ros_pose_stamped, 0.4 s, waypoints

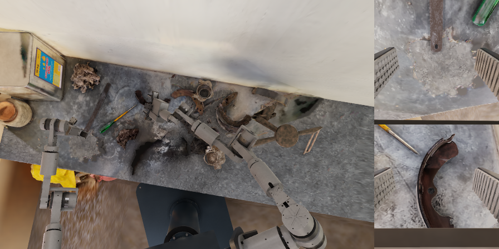R 619 16 82, 48 36 -80, 81 -52 25, 79. L 571 382 112, 1 0 -100, -65 -76 -1, 78. Camera 318 -123 1488, 10 -2 -99, -26 -97 -1
right_pose: {position: {x: 0.6185, y: 0.0165, z: 0.0816}, orientation: {x: -0.815, y: -0.486, z: -0.313, w: 0.033}}
right_gripper: {position: 0.0789}
left_pose: {position: {x: 0.5710, y: 0.3823, z: 0.1117}, orientation: {x: -0.938, y: 0.347, z: -0.003, w: 0.003}}
left_gripper: {position: 0.0780}

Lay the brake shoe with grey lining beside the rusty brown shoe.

right_pose: {position: {x: 0.6410, y: -0.1054, z: 0.0840}, orientation: {x: -0.861, y: -0.389, z: -0.323, w: 0.058}}
right_gripper: {position: 0.0806}
left_pose: {position: {x: 0.5710, y: 0.3823, z: 0.1116}, orientation: {x: -0.938, y: 0.347, z: -0.003, w: 0.003}}
left_gripper: {position: 0.0805}
